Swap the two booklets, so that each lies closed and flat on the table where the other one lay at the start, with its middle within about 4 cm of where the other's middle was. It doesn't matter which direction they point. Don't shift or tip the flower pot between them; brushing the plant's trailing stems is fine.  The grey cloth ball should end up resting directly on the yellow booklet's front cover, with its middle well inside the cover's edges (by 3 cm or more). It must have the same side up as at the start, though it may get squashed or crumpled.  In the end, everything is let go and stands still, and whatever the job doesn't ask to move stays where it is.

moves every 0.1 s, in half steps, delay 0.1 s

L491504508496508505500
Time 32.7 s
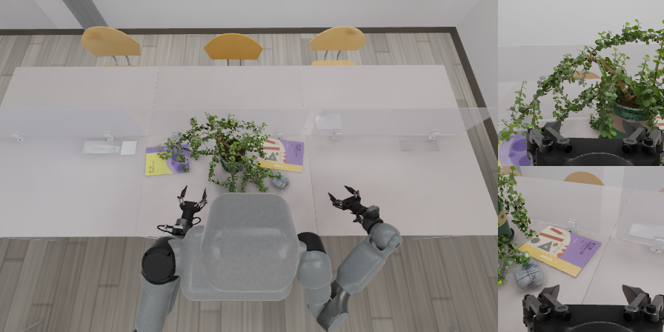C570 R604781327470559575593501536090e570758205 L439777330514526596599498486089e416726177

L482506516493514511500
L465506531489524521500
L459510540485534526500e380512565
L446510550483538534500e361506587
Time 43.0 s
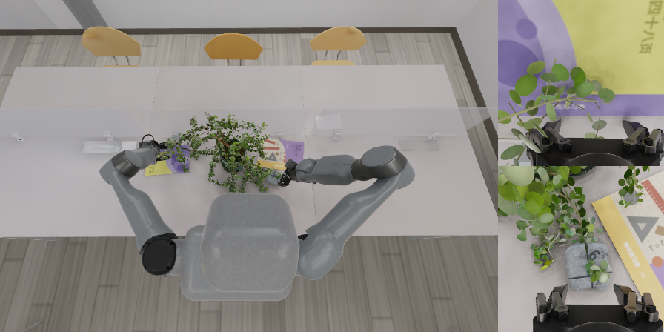C570 R545816351476596518556499583067e605665312 L369834412494585553401499490090e388698324

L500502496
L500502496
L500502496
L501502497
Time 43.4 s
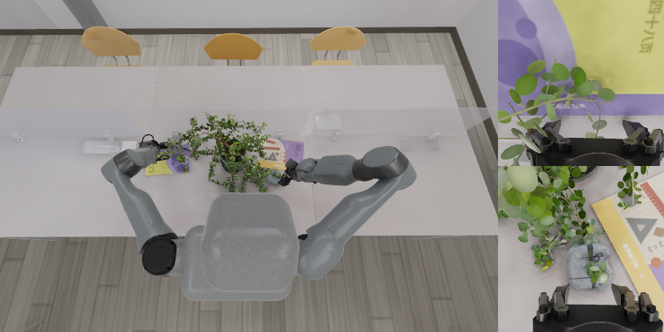C570 R545815351476595518557499582062e605664311 L369834412494585553401499490090e389698325

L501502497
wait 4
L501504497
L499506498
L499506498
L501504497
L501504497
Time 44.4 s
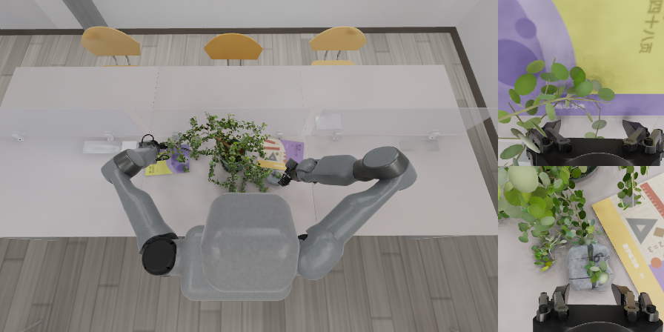C570 R545815351476595518557499582062e605664311 L369834412494585553400499490090e389698325

L501504497
L501506497
L501504497
L501504497
L501504497
L501504497
L501504497
L501504497
L501504497
L501506497
R487510510500492500519 L501504497
R477522519500482500519 L501504497
R477532524502482499522 L501506497
R481538519502486499513 L501504497
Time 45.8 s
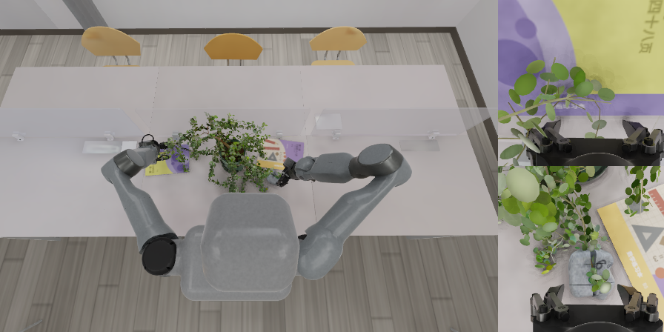C570 R541818354474595516549499587083e601667316 L369834412494585553400499490090e389698325

R483542511499494498507 L501504497
R487544510 L501504497
R488544507 L501504497
R490544506 L501506497
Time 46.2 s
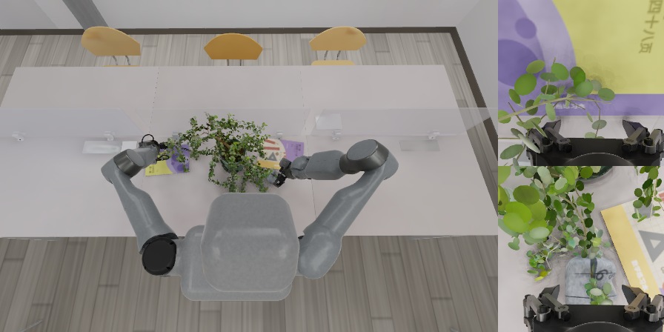C570 R539825355474595515547499588089e597672321 L369834412494585553400499490090e389698325

R489544505 L501506497
R488542507 L501504497
R493526504 L501504497
R497510502 L501504497
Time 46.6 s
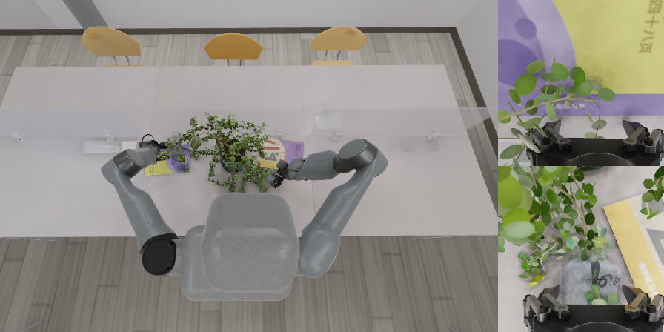C570 R537833356474595515547499588089e594678325 L369834412494585553400499490090e389698325

R498502504 L501504497
R499500506 L501504497
R500500504 L501504497
R500502504 L501506497
